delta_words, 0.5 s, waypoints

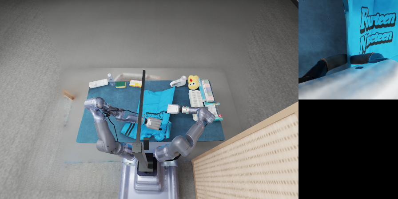R 159 1219 537, -18 98 4, -95 -18 26, 0, tips 15 98 113, 1 103 143, -5 80 82, -21 78 76, -36 78 70. L 20 1102 371, 8 99 10, 98 -6 -21, 52, tips -9 84 134, 3 131 153, 12 75 84, 26 81 77, 40 82 66. Camera 1375, -2 87 49, 100 2 0

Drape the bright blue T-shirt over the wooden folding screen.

R right 5 up 41 tipaway 1 cw 1t500500500i500500500 L left 53 up 4 away 15 ccw 2 tipright 1 open 9t500501499i500500500
